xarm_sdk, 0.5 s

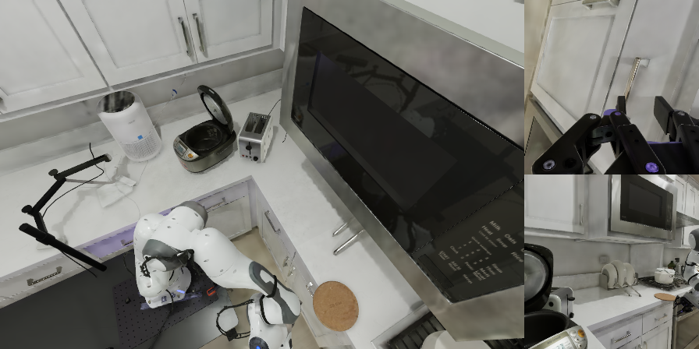R 444 -375 -40, 60 18 -78, 73 27 63, 33. Camera 245 -450 1136, 27 52 -81, 88 -47 -1
arm.set_servo_cartesian([444.0, -375.3, -39.9, 141.2, 1.6, 109.1])
arm.set_gripper_position(322)

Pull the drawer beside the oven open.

arm.set_servo_cartesian([470.9, -393.6, -93.1, 135.9, -5.5, 100.4])
arm.set_gripper_position(318)
